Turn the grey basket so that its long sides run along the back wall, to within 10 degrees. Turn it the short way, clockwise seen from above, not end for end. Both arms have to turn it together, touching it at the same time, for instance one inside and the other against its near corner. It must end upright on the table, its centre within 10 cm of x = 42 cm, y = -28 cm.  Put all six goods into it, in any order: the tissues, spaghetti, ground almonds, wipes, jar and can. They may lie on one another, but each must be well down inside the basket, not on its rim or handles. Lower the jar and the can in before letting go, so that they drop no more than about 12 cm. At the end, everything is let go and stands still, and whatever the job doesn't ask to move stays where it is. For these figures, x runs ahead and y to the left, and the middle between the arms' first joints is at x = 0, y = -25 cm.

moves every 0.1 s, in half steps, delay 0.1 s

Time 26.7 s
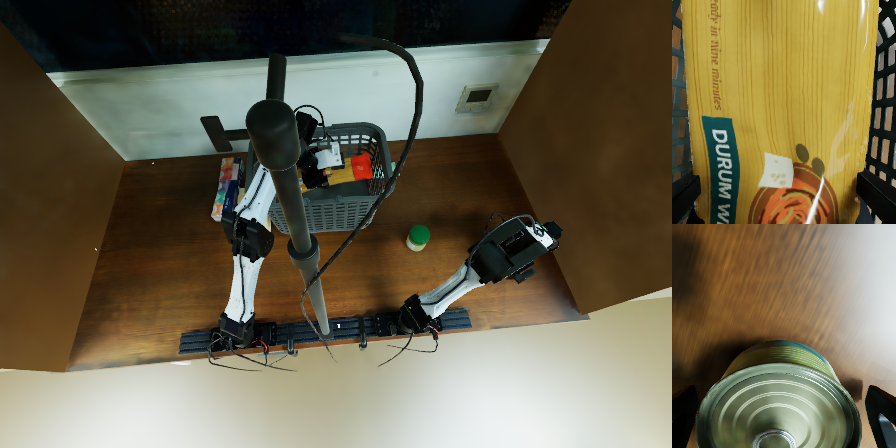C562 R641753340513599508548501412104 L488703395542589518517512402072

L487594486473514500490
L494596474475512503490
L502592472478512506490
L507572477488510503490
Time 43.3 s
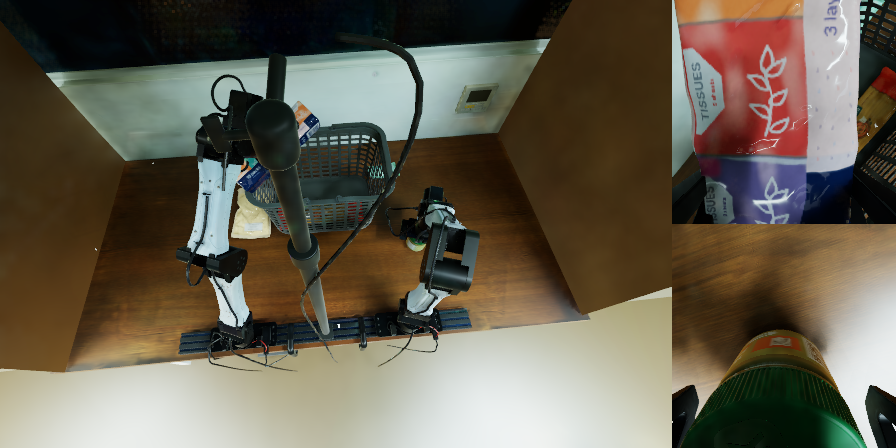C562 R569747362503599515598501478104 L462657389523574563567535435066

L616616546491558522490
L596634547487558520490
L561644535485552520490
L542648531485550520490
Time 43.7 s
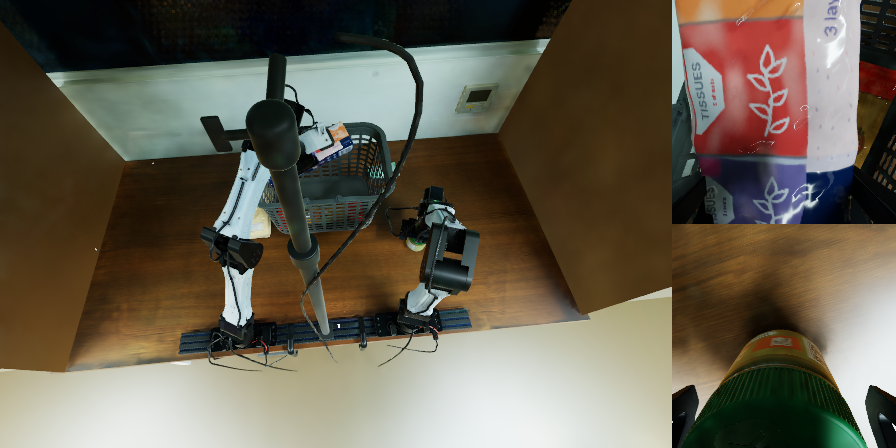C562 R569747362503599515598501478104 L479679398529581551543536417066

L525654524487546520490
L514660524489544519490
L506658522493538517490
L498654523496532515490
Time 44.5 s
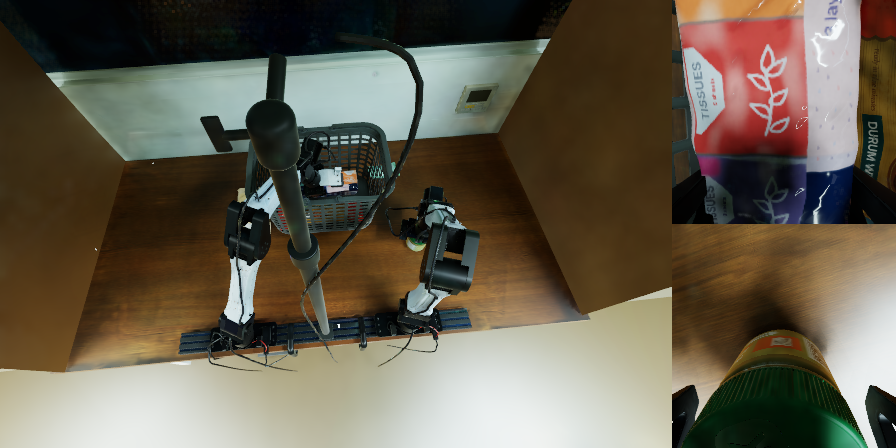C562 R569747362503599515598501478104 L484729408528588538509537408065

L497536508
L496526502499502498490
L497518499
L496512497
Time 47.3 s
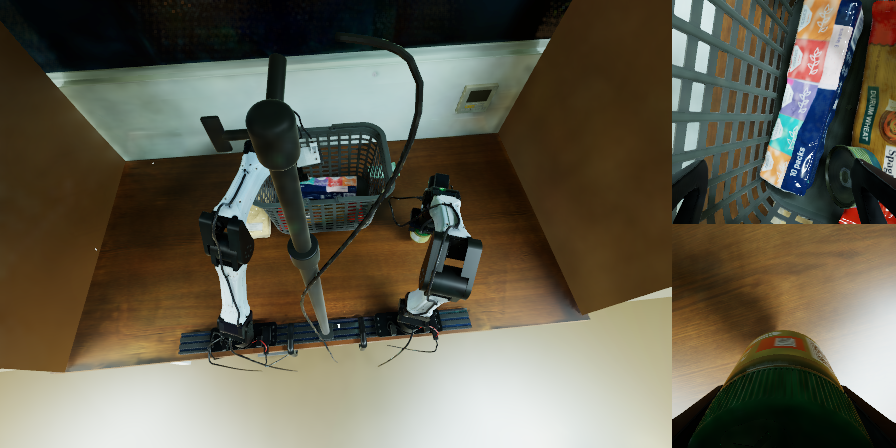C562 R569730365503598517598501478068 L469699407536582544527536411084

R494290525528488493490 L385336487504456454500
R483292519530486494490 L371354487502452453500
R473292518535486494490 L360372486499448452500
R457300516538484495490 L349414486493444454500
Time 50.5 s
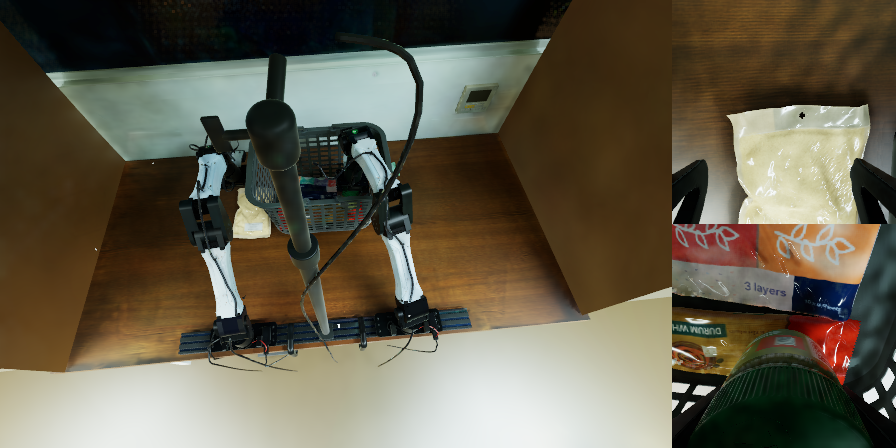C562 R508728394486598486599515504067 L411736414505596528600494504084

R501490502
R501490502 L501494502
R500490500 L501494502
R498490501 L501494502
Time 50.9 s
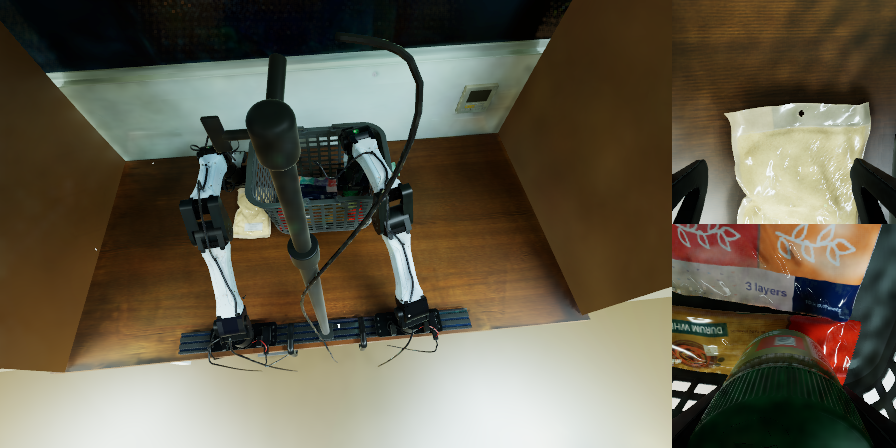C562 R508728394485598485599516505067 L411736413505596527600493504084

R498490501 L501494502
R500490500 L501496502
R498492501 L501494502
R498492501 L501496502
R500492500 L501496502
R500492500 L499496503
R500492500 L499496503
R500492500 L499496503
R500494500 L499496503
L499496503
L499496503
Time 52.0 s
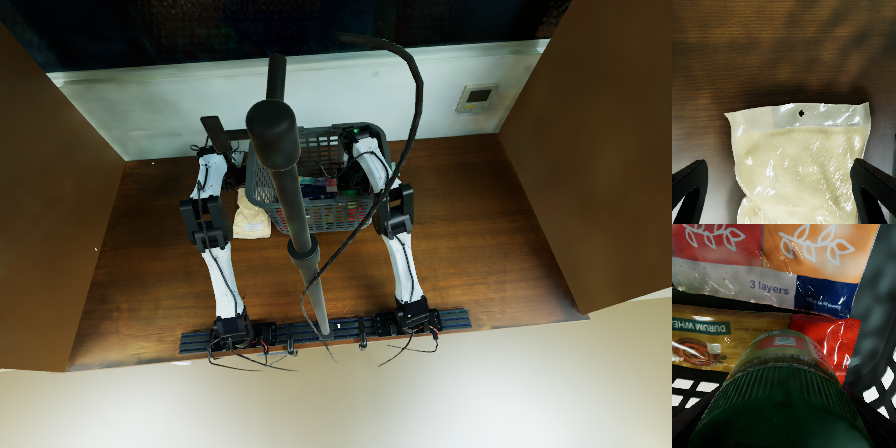C562 R508727394484598486599516505067 L411736413505596527600493504084

L499496503
hold
hold
hold
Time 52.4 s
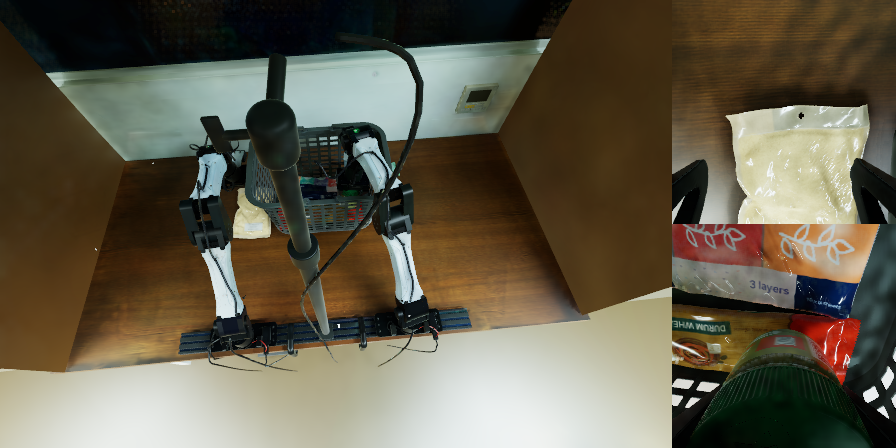C562 R508727394484598486599516505067 L411736414505596528600494504084

hold
R498500501500500500520 L501502497500500500460
R498500501500500500520 L499502498500500500460
R497496512505500502513 L499502498500500500460
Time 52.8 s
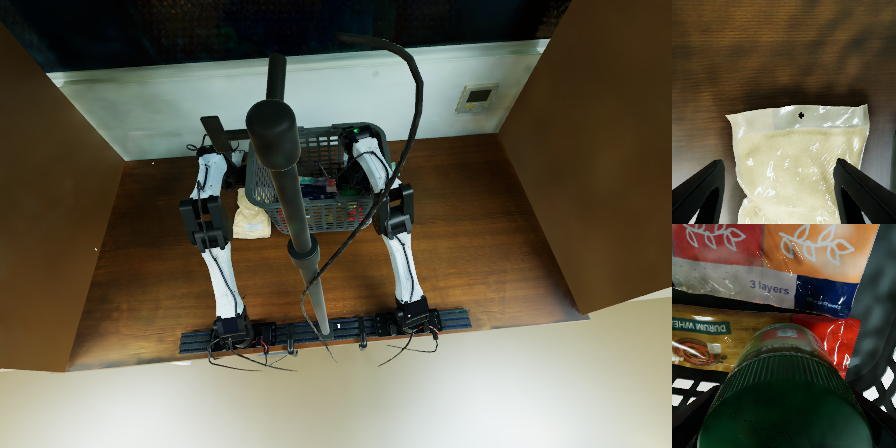C562 R508727394484598486599516505079 L411736414505596528600494504054

R493494521508500503500 L499502498500500500463
R494468529515502504500 L501502497500500500474
R494448534520504504500 L501502497500500500493
R500414522527508500500
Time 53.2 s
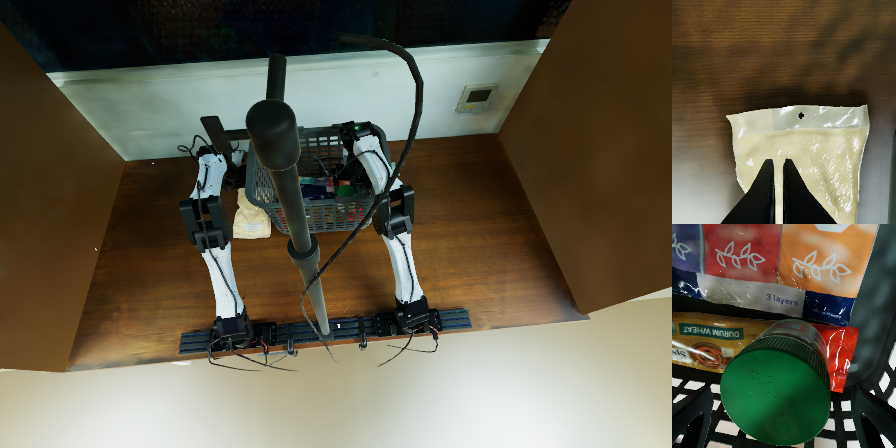C562 R507722398482598494598519506086 L411736414505596528600494504005

R503388512533512500500 L500502496
R505358506545518501500
R503336510555524503500
R511336513556530506500
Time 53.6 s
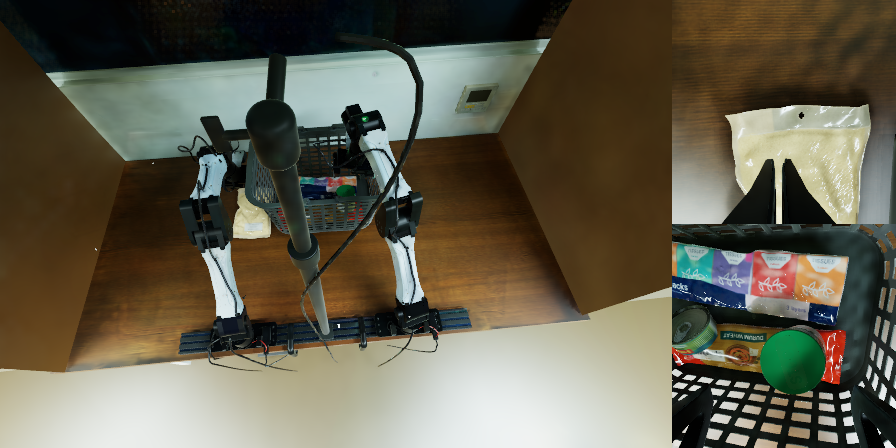C562 R507701400478596515598522505086 L411736414505596528600494504005

R519352522552532511500
R550390529537538513500 L500496500
R570418539528540516500 L500496500
R606458553515544517500 L500496500
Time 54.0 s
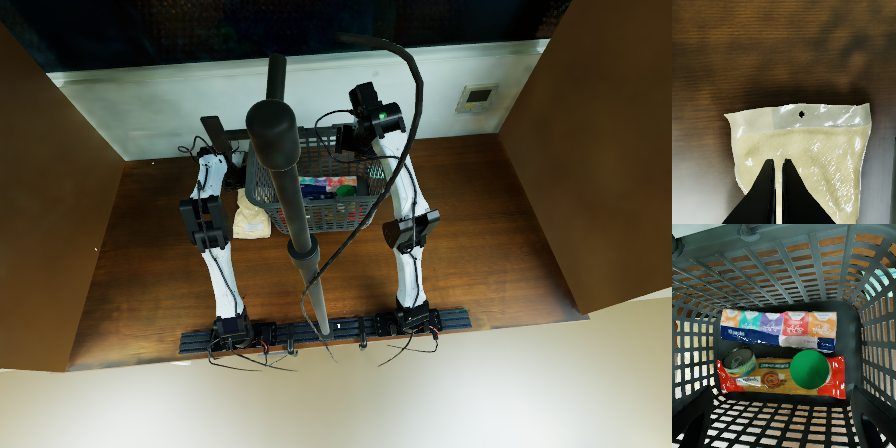C562 R510674402474585546596530500086 L411737413505596527600493504005

R630482562508548521500 L501494502
R645520565496548524500 L501494502
R646554563485544529500 L499494503
R639596566475542530500 L499494503
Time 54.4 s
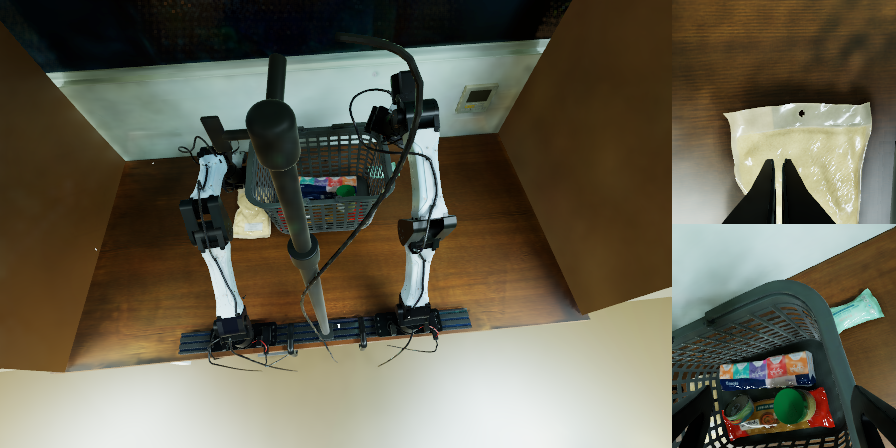C562 R533666411479577561589541479086 L411737413505596527600493504005

R631628572467540534500 L501494502
R611674578459536531500 L501494502
R596698580456534528500 L501494502
R565706566457530521500 L501494502
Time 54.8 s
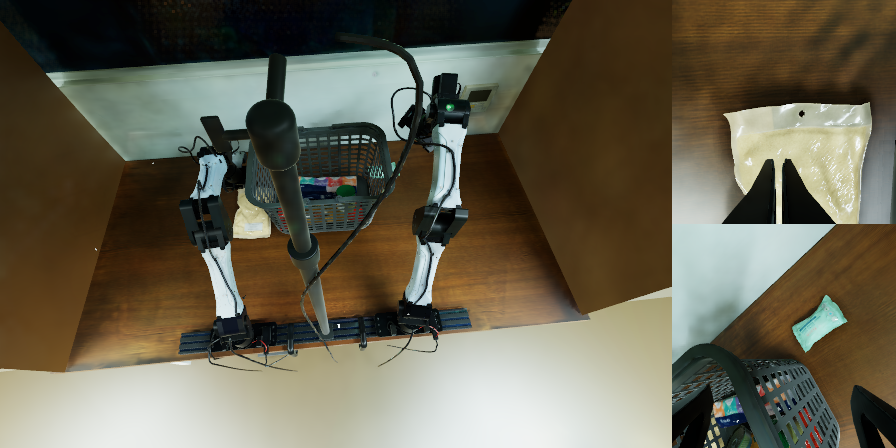C562 R557679419482580557575549455086 L411737413505596527600493504005

R544712559456528515500 L501494502
R509706547457524507500 L501494502
R491708537455522499500 L501494502
R464682531464516491500 L501494502
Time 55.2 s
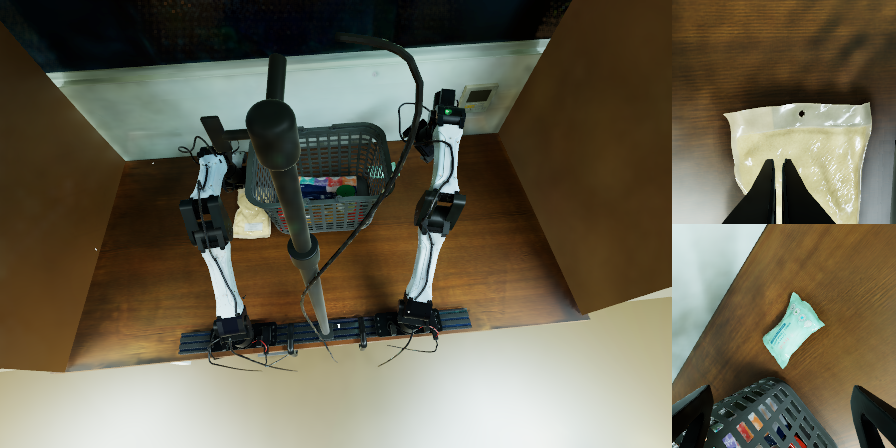C562 R563704427482588544565544438086 L411737413505596527600493504005

R433654526471508485500 L501494502
R426620516480502485500 L501496502
R437608513482500486500 L500496500
R472594507484504490500
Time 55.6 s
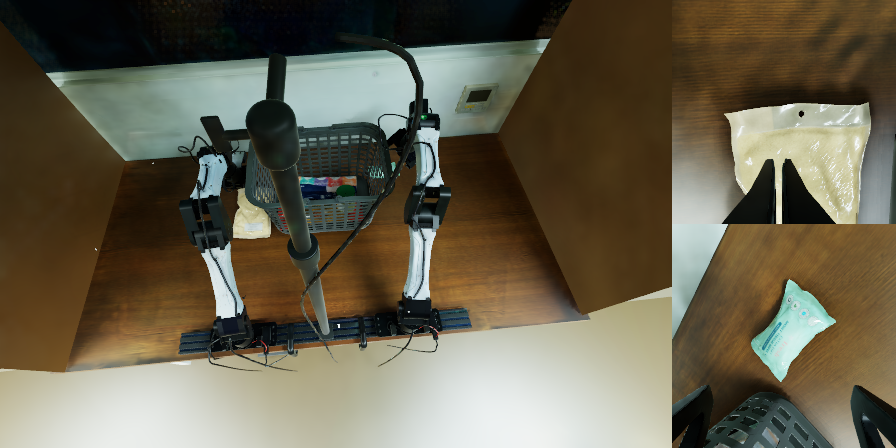C562 R552718432486592538566537435086 L411736413505596527600493504005

R497586504485506492500
R507582501484506494500
R505584497482504495500
R505582496482504495500
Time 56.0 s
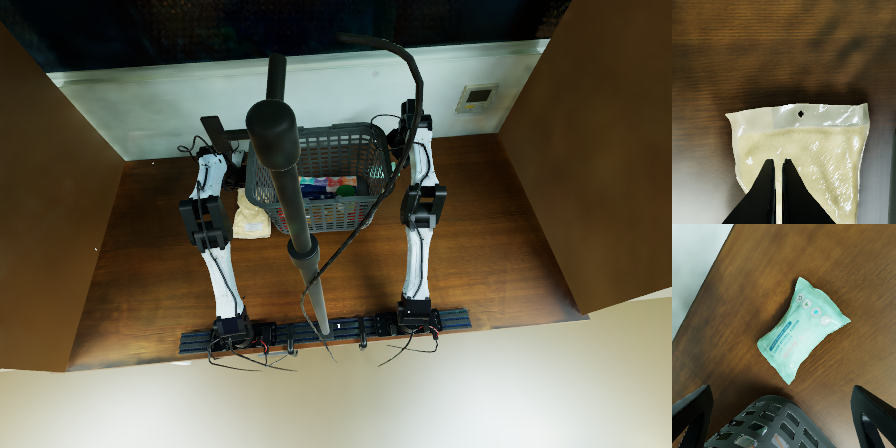C562 R549719434488591539567536435086 L411736413505596528600494504005

R505580496482504495500
R505576496484504494500
R505574496484504494500
R502568495485504496500
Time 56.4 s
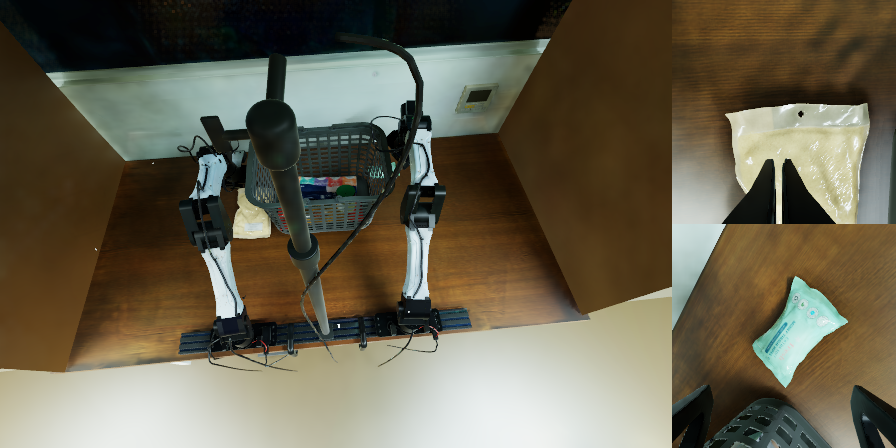C562 R550722434489592537567535434086 L411736413505596528600494504005

R500550496490502498500
R496526497
R496504500
R496496502
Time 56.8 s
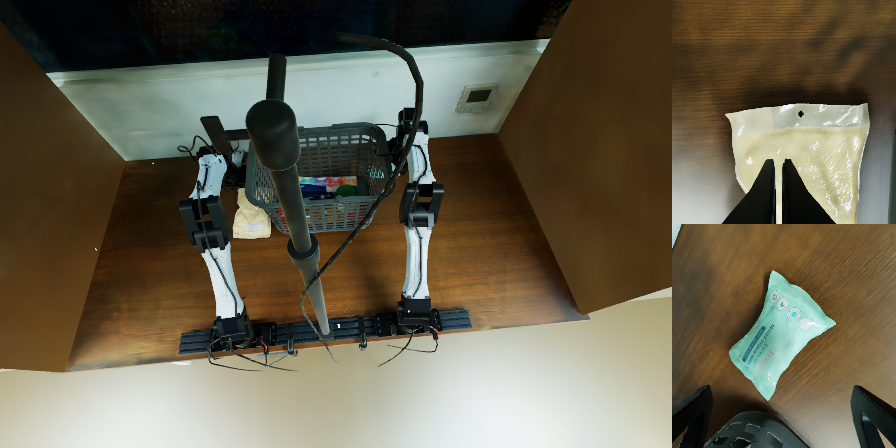C562 R550730433491594532566530431086 L411736413505596528600494504005

R496496502
R498496501
R500496500
R499496498
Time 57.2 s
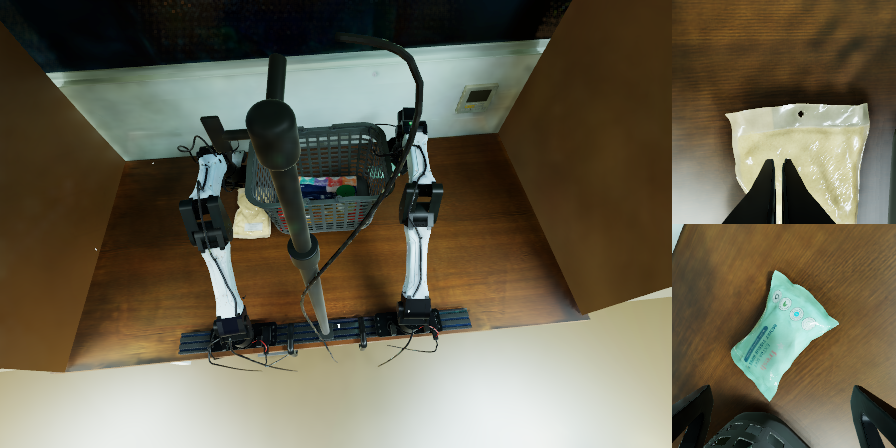C562 R550730433491594532566530431086 L411736413505596528600494504005

R500494500
R500494500
R500492500
R500494500
R500492500
R500492500
R501492502
R500492500
R496494502499512507509
R492498502497522517509
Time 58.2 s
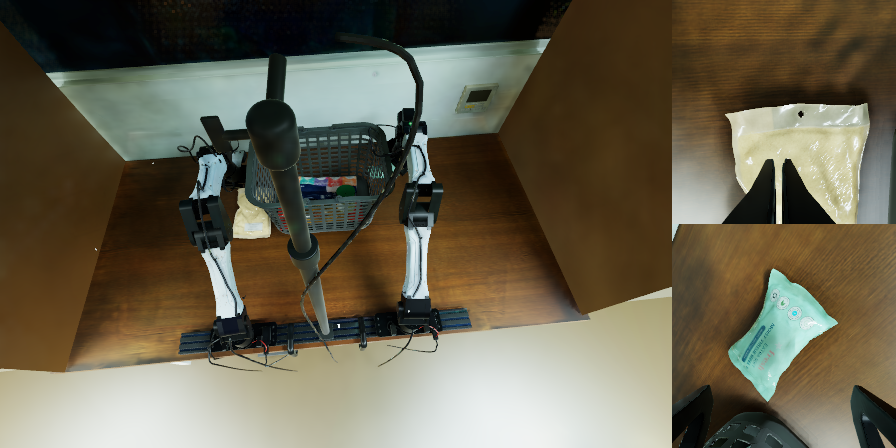C562 R550731433491594531566529431088 L411736414505596528600494504005

R491506500492544529505
R490516498486560540500
R494526496481574549500
R496536495479580552500
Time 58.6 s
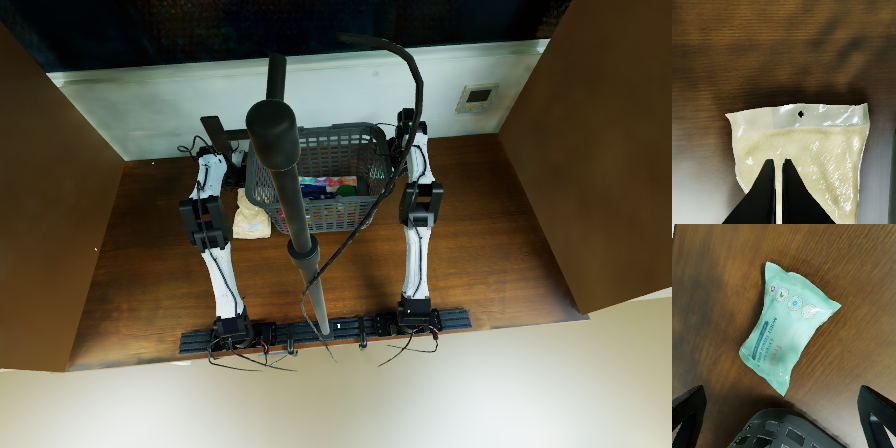C562 R548730432486594531548534419094 L411736413505596528600494504005

R504554503479578548500
R506562508481572543500
R496574524486552531500
R489594532486536522500
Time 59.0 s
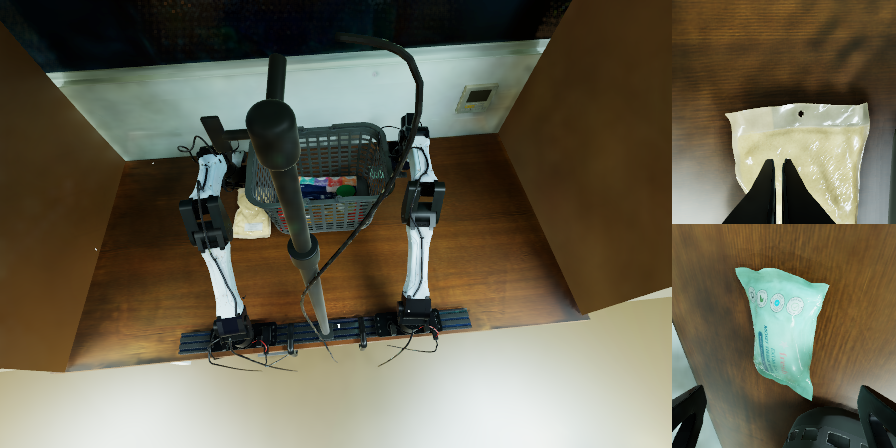C562 R547736435478592533509535407094 L411736413505596528600494504005

R487604528485522516500
R486598527489514510500
R487558520495508507500
R487526515498504505500
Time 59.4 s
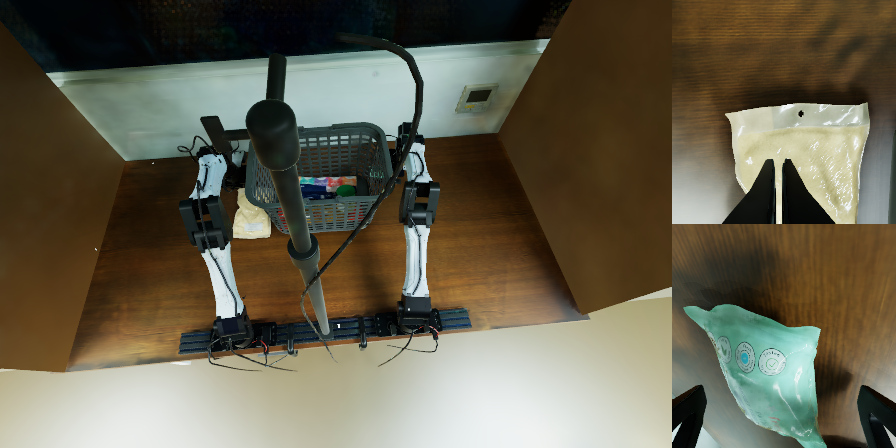C562 R546750438476593529495529404094 L411736413505596528600494504005

R488510512
R491514504
R493522499
R494526496495500503500
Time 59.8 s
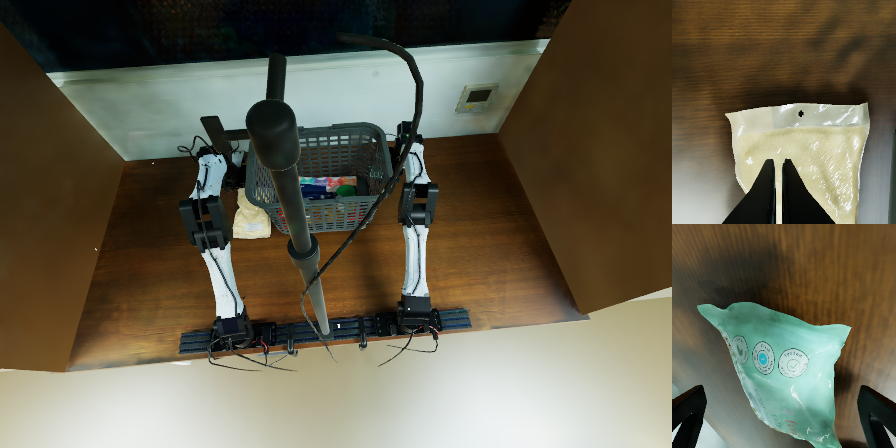C562 R546749440476592532494531405094 L411736413505596528600494504005

R492526497495500503500
R492526497495500503500
R494520496
R495510498
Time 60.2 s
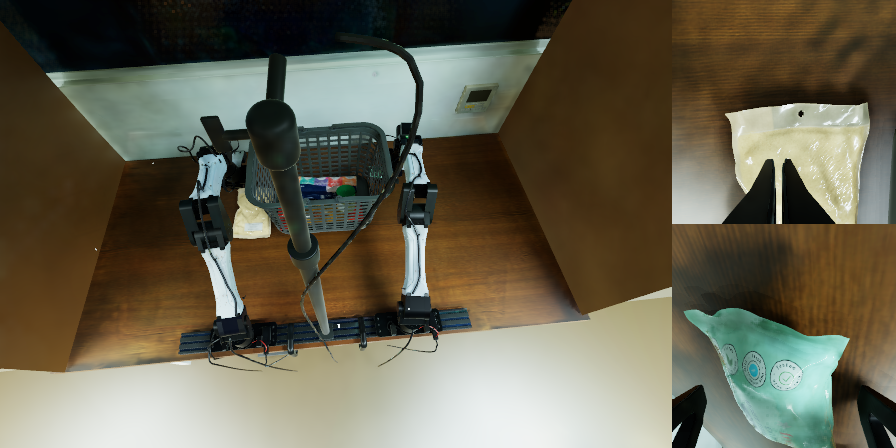C562 R545751440476592531493530405094 L411736413505596528600494504005

R496510497
R496508497
R498510496
R498510496
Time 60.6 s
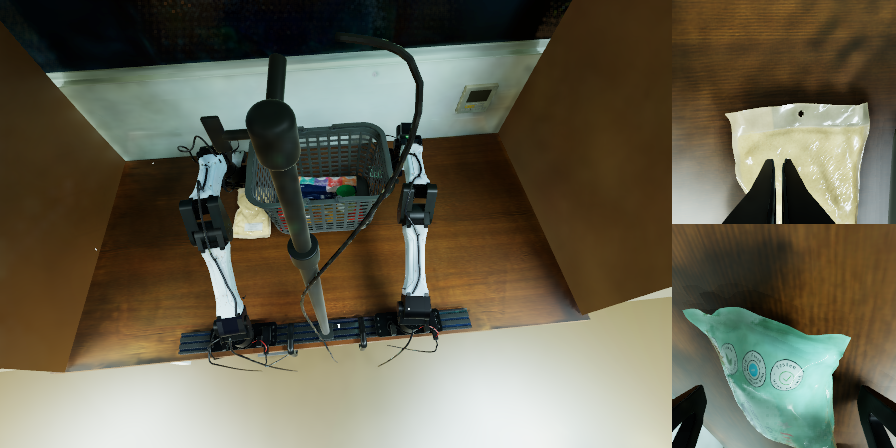C562 R545751440475592531493530405094 L411736413505596528600494504005

R498508496
R498510496
R498508496
R498508496
R498508496
R498508496
R498508496498498501460
R498508496498498501460
R502502499500500500468
R504498500499500498482
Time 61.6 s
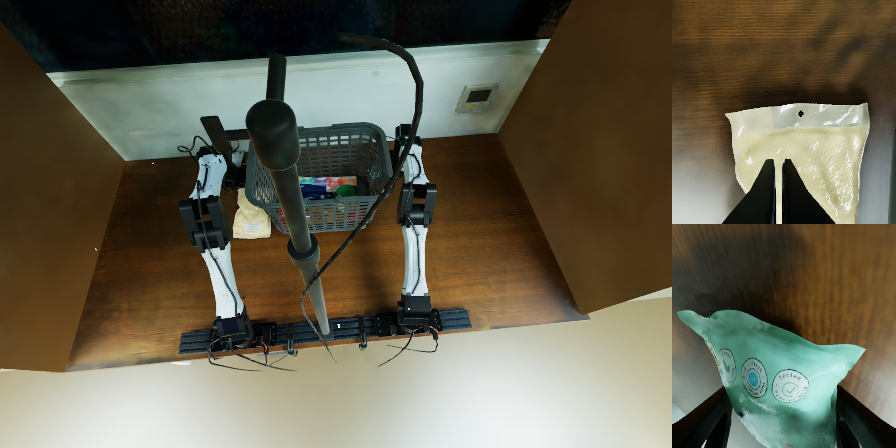C562 R544753440474592529493529404061 L411736413505596528600494504005

R504498500499500498482
R505496502502500499482
R503486512506500499490
R503478516508500498490
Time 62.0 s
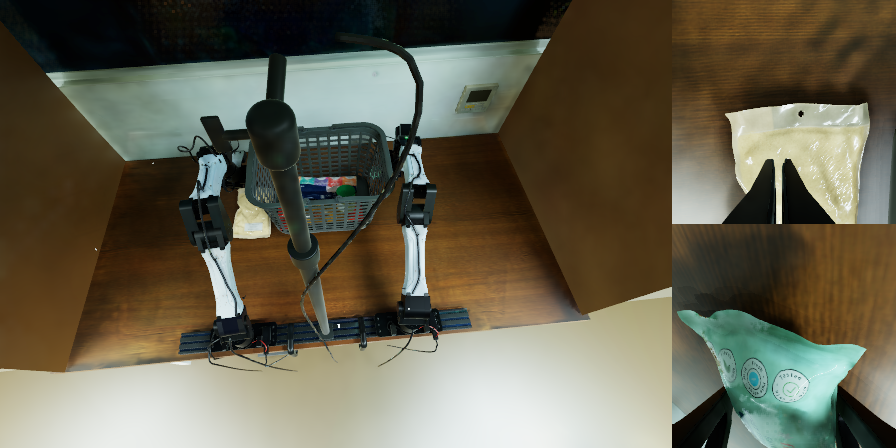C562 R544753440474592529493529404061 L411736413505596528600494504005

R510450511509500500490
R515422504508500503490
R542380491511506504490
R567344487518510505490
R593304477525516501490
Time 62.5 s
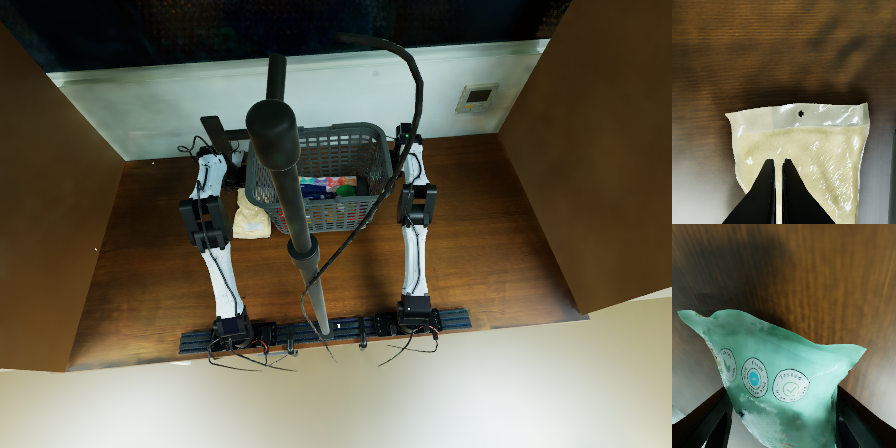C562 R545750436473593525493524403061 L411736413505596528600494504005

R612258479535520499490
R602240468539520497490
R588252453534518497490
R569270436530518497490
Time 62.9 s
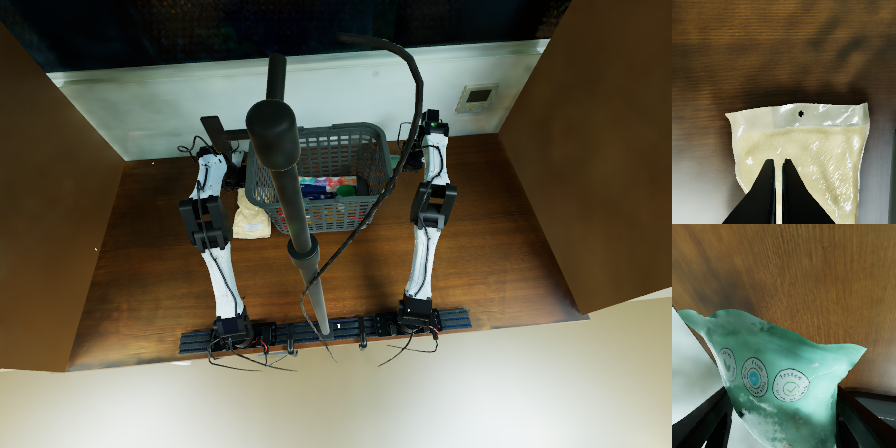C562 R560725431476591534482531407061 L411736413505596528600494504005

R557278430530518499490
R541272425535518499490
R526262416539516499490
R496270413539512499490
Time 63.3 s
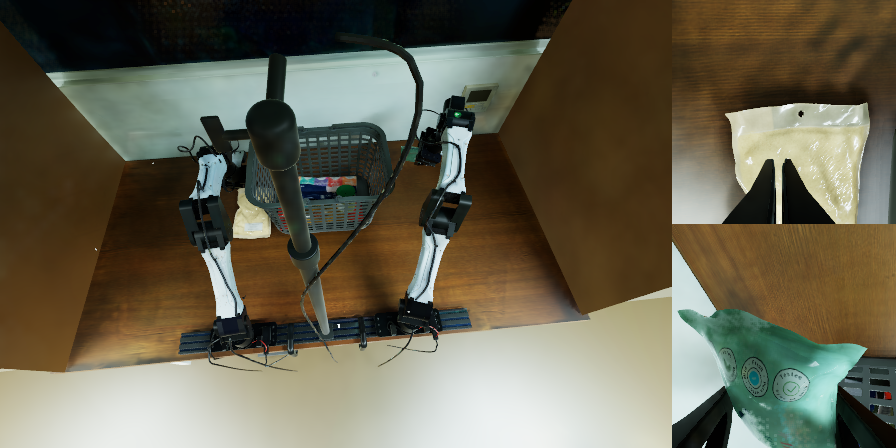C562 R567702419479589539474534409061 L411736413505596528600494504005

R470284410539510497490
R433318417532502498490
R404346420527496496490
R368382433522484491490
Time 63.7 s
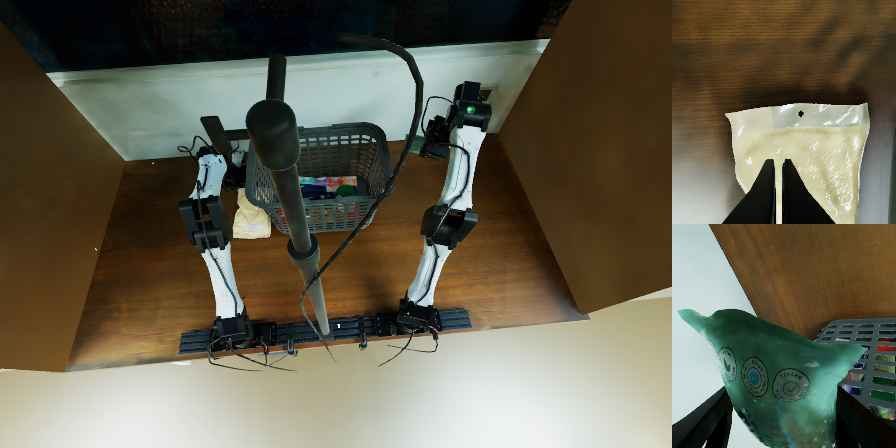C562 R561678407480585548472542414060 L411736413505596528600494504005

R353406440520478490490
R348438447514472487490
R349466453509470487490
R355496472507464483490
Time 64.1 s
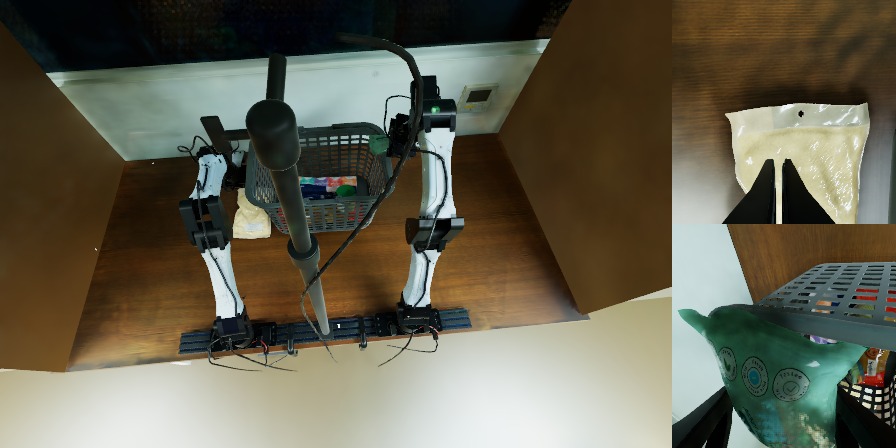C562 R532671400473585545491545411060 L411736413505596528600494504005

R362522487507460481490
R378562510503456479490
R389592527501452475490
R412614534499450470490
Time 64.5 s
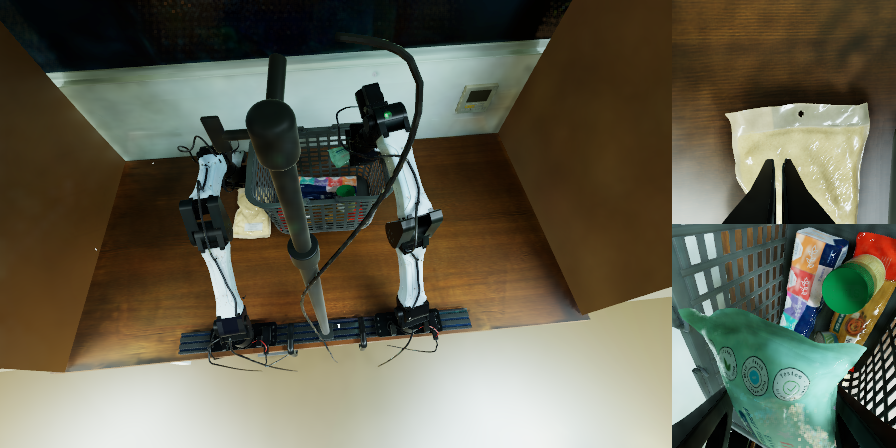C562 R505680398469588536517542411060 L411736413505596528600494504005

R424622537500450469490
R444618540505452473490
R457610539507456477490
R478594528507464481490
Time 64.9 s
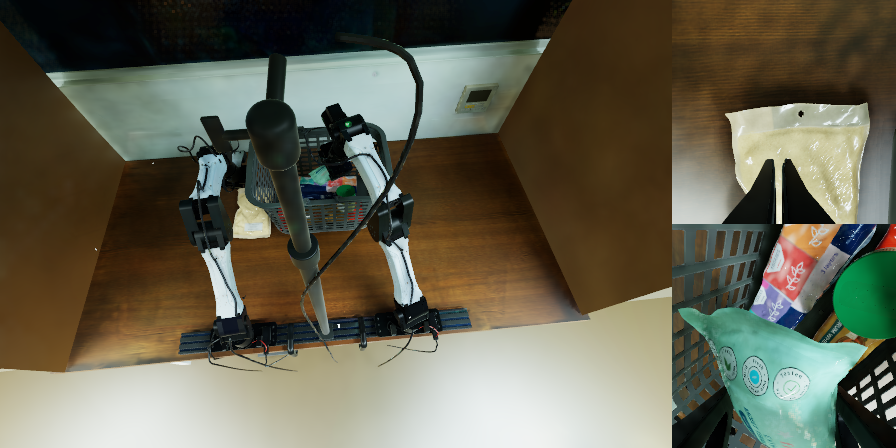C562 R491706403474594521545532416060 L411736413505596528600494504005

R488584526507472483490
R495552522511482490490
R498526523515490495490
R500498522515494499490
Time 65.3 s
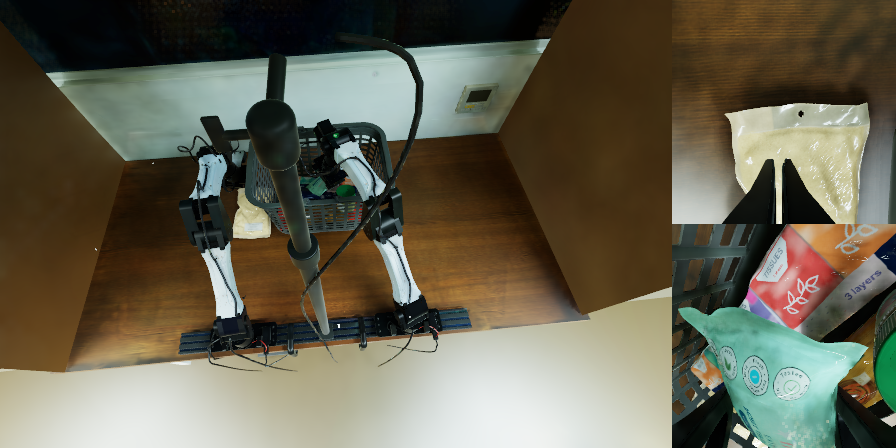C562 R487724407477596518557528423060 L411736413505596528600494504005

R501476520516496501490
R501462520517498503490
R502464514514498502490
R504462509513498500490
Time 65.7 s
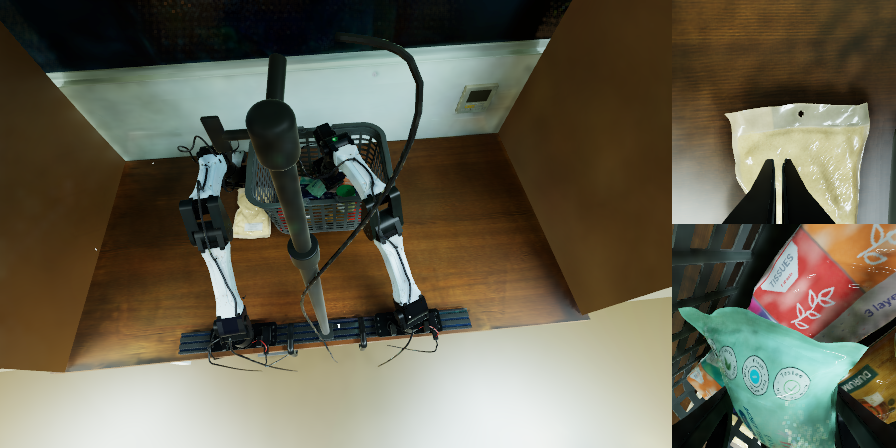C562 R486727408477595519558529424060 L411736413505596528600494504005

R505458511513500500490
R505458511513500500490
R503454512514500502490
R503456510512498503490
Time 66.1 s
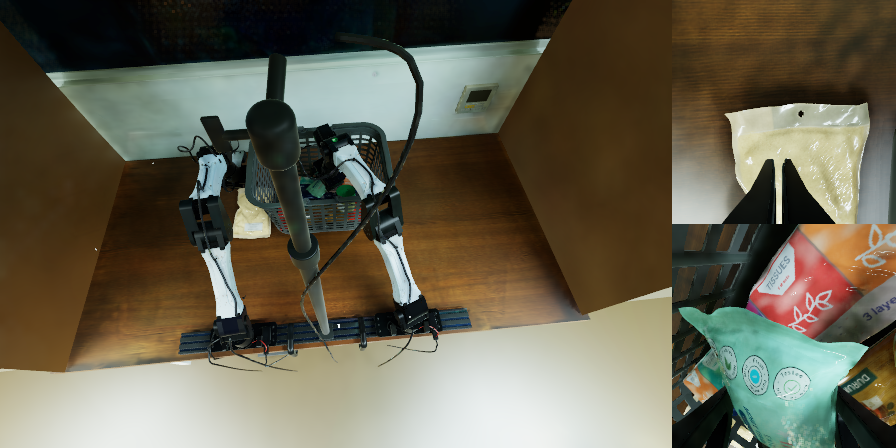C562 R487728409477595520559529425060 L411736413505596528600494504005

R503458505510498502490
R502462504508500503490
R502472504505500502490
R501484502
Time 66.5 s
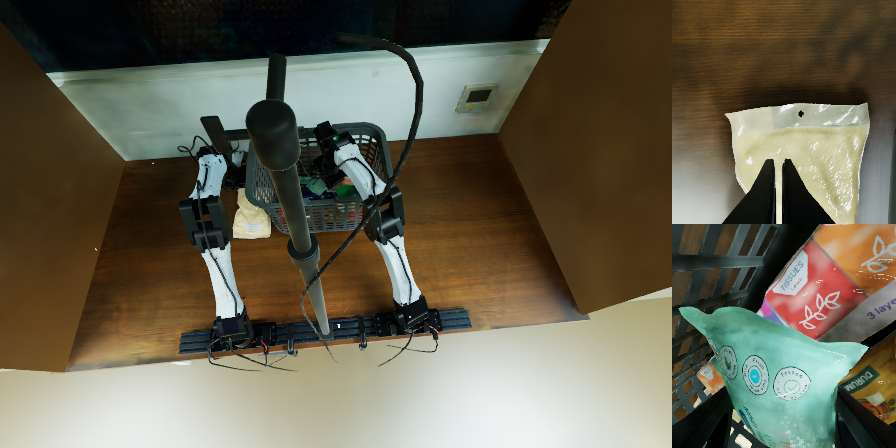C562 R487724409477594523559533426060 L411736413505596528600494504005

R501494502
R501496502
R501496502
R499496503
hold
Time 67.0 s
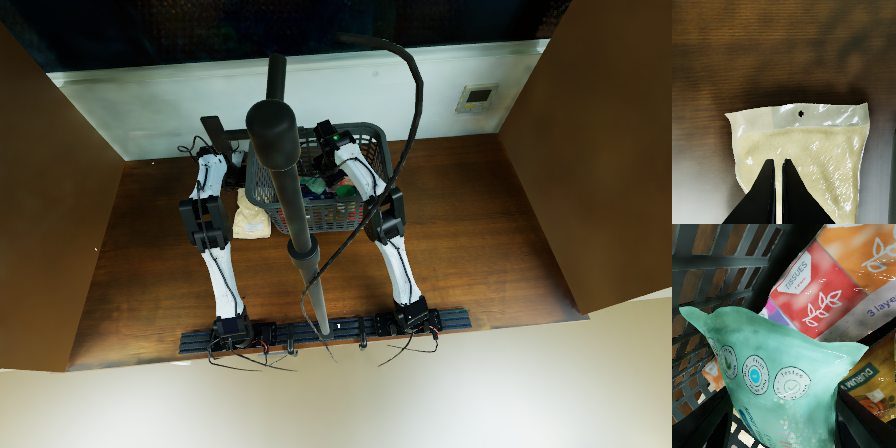C562 R487722410476594524559534427060 L411736413505596528600494504005

hold
R502508499
R502508499
R502508499
R502506499
R502506499500500500521
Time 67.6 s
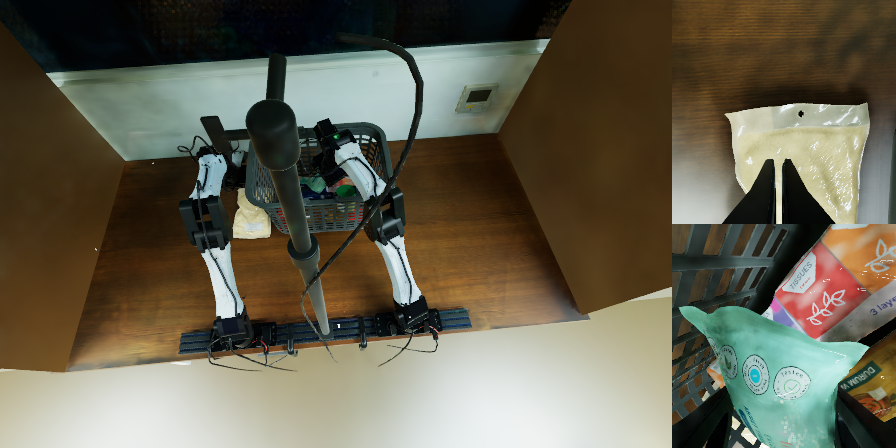C562 R487721410476594525559534427060 L411736413505596528600494504005

R500506500500500500521 L501500502
R499498503501500502515
R496490506504500503500 L498502501
R497454508512496501500 L501500502
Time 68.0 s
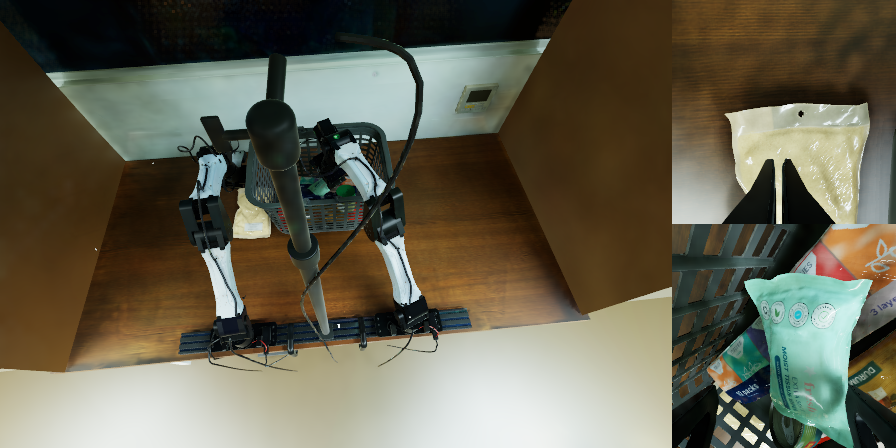C562 R487721410476594525559534427079 L411736413505596528600494504005

R497416508520490499500 L500500500
R506374486528472489500
R514354460534456479500 L498502501
R509348427542436467500 L500500500
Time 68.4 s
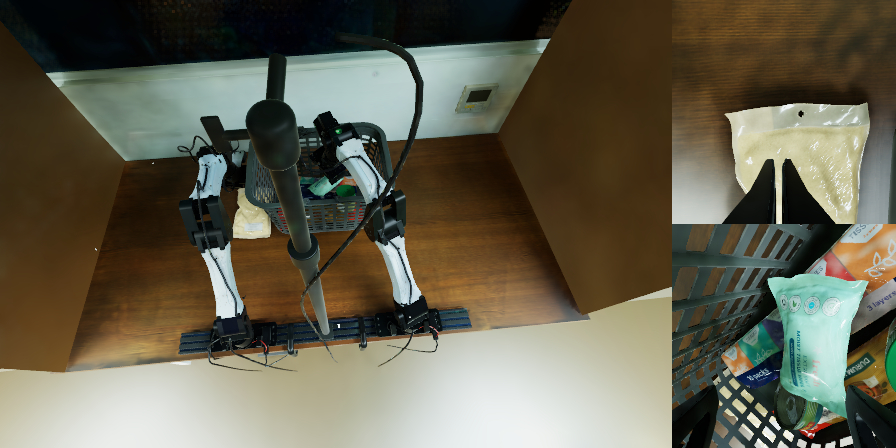C562 R488711409477593528565537433079 L411736413505596528600494504005

R499348407549422459500
R493372390553412452500 L498500501
R493406384553410448500 L498502501
R487440391556410446500 L500500500
